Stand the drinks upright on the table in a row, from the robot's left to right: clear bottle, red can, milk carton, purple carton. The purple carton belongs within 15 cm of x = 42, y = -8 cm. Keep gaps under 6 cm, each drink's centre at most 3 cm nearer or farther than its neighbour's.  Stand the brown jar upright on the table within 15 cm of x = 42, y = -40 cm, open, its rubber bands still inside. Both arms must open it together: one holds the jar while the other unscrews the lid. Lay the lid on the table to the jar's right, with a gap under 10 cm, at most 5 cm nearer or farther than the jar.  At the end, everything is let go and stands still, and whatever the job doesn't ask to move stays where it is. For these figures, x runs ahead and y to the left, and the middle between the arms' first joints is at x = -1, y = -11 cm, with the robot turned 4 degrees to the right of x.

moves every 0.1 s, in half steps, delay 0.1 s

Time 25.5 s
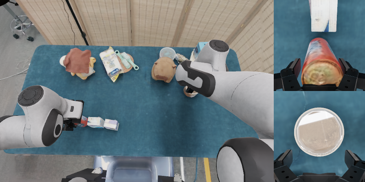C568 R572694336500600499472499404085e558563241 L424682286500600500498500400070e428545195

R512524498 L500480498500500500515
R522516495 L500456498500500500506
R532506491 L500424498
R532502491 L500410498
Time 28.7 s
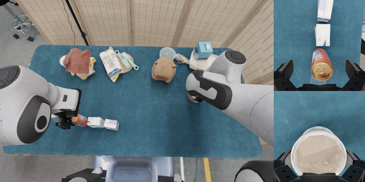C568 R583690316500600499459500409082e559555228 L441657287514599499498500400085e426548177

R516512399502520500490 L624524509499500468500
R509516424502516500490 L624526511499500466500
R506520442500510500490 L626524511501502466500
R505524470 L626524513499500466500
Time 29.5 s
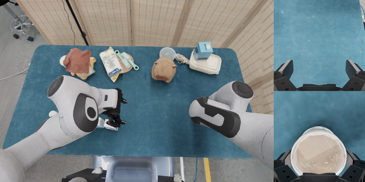C568 R586698296500600500448500415082e560551221 L493668290557582497497499400085e428545204

L625522517501500466500
L625520515501500466500
L625520515499500466500
L625520515499500466500
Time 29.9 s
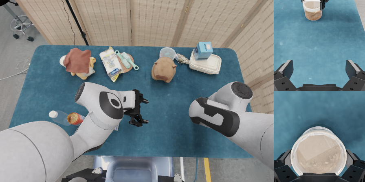C568 R586698296500600500448500415082e560552222 L522673292576565497497499400085e441549221

L627520517501498466500
L625522515501498466500
L628522513501500466500
L625522517501500466500
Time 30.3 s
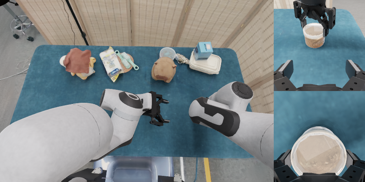C568 R586698296500600500448500415082e560552222 L548679294589545496496499400085e454558236

L623524521501498468500
L611538517501498470500
L598550514501498474500
L558560512501498484500
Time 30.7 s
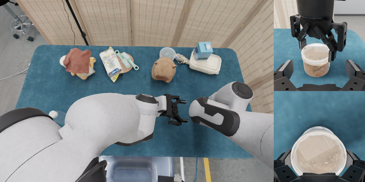C568 R586698296500600500448500415082e560552222 L569689295596528497497498400085e464571247

L532556511502500494500
L510538508
L506530506
L502516504
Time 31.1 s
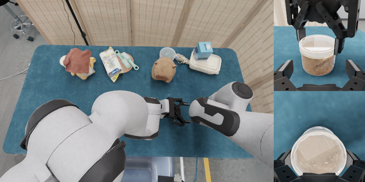C568 R586698296500600500448500415082e560552222 L571698296596527496496499400085e469579252

L502500506
L504488508
L502490506
hold
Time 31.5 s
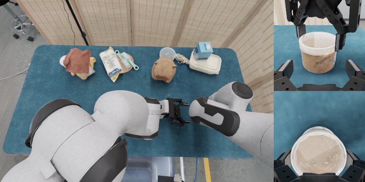C568 R586698296500600500448500415082e560552222 L571698297596527497497499400085e469581253

hold
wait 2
L524508501
L548516500
L568524499
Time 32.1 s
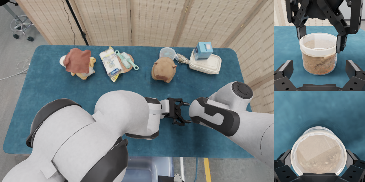C568 R586698296500600500448500415082e560552222 L577699296597526497496500400085e472584253

L568526501
L554516504
L542512506
L528508501
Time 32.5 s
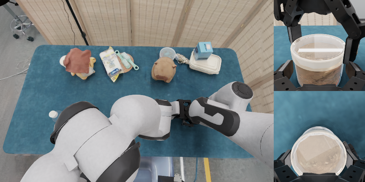C568 R586698296500600500448500415082e560552222 L588703296596526497496500400085e477590254

L524508501
L514504503
L506502504
L500500502500498500460
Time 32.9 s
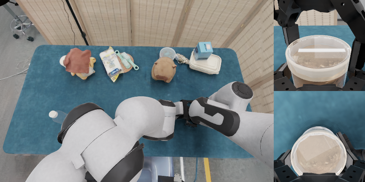C568 R586698297500600500448500415082e560552222 L590704296596526497497500400083e478592253

L500500502500498500460
L500500500500500500460
L500500500500500502460
L500500500500500500460
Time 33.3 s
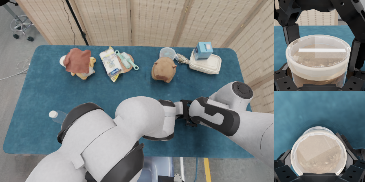C568 R586698297500600500448500415082e560552222 L590704296596526497497500400078e478592254

L500500500500500500460
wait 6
R498500498500492500490
R498498498500482500490
R498498496500464500490
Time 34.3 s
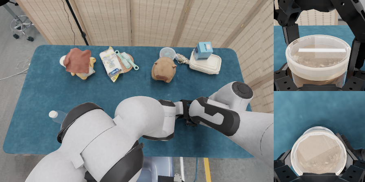C568 R586698297500600500456500410082e560552222 L590703297596526497497500400077e478592254

R498498496500452500490
R498498494500440500490
R498498494500428500490
R498498494500424500490
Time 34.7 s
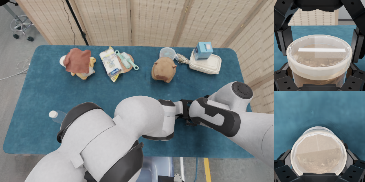C568 R586698297500600501496501400082e561552221 L590703297596526497497500400077e478592254

R496498494498424500490
R496498494498424500490
R496498494498424500490
R496498494498424502490
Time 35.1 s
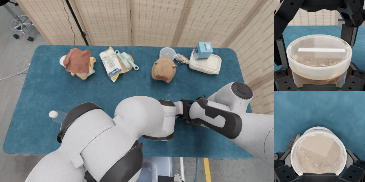C568 R587698297500600501549501413082e562552221 L590703297597526498498499400077e478592254

R500500500500500500490
R500500500500500500490
R496508504
R496508504
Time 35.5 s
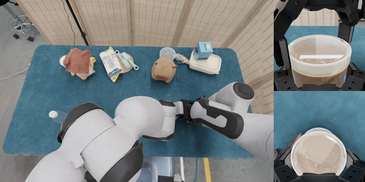C568 R587698297500600501551501414082e562552221 L590703296597526498498498400077e478592254

R494508504
R494508504
R494506504500494500490
R494504504500488500490
R496504504500478500490
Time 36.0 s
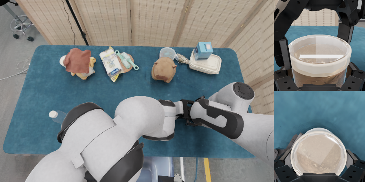C568 R587698297500600501553501415082e562552221 L590703297597526498498498400077e478592254

R494504502500472500490
R494506500498462500490 L498502496504504502490
R494506500498454500490 L498502496506504502490
R496502500500460500490
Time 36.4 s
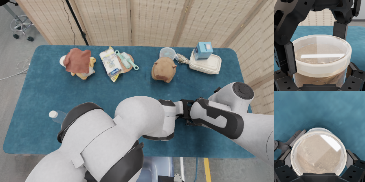C568 R587698297500600501572500431082e563552221 L590703297596526497497499400077e478592254

R498500500500458500490
R496500500500474500490
R500500500500500500490
R500500500500500500490
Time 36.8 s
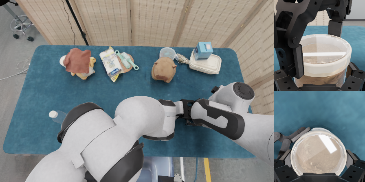C568 R587698297500600501579501438082e563552221 L590703297596526497497500400077e478592254

R498510502500490498490
R498510502500492500490
R498510502
R498508502
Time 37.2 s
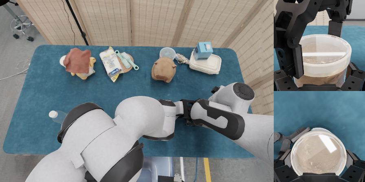C568 R587698297500600502580501441082e563552221 L590703297596526497498499400077e478592254

R498508502
R498506502500494500490
R498506502500492500490
R498504502500486500490
R498504500498480500490
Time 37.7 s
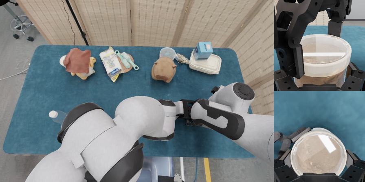C568 R587698297500600502583501444082e563552221 L590703297596526498498499400076e478592254

R498504502498484500490
R498504502500492500490
R498506502
R498506502
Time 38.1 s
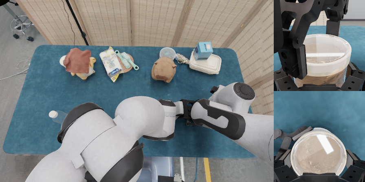C568 R587698297500600502585501448082e563552221 L590703297596526498498499400076e478592254

R498504502
R498504502
R498504502
R498504502
R498502502498502500490
R498498502498508500490
R498494502500510500490
